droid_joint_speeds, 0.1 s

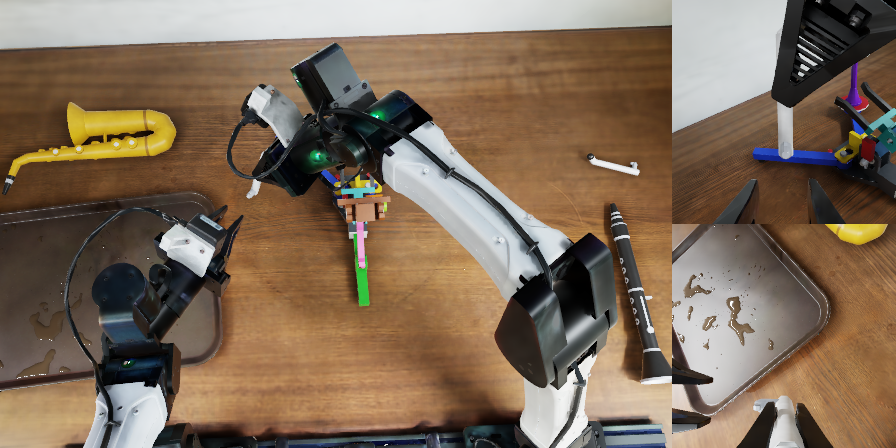R joints 35 116 106 -46 -31 -4, 367 120 216, 9 70 -70, 80 -47 -37, 10. L joints 3 57 13 34 36 15, 308 168 196, 83 -54 -15, -55 -82 -13, 23. Camera 27 35 890, 36 -1 -93, -4 -100 0

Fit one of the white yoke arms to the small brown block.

[0.00, 0.00, 0.00, 0.00, 0.00, 0.00, 1.00, 0.05, 0.07, 0.00, 0.11, 0.13, -0.02, 0.74]
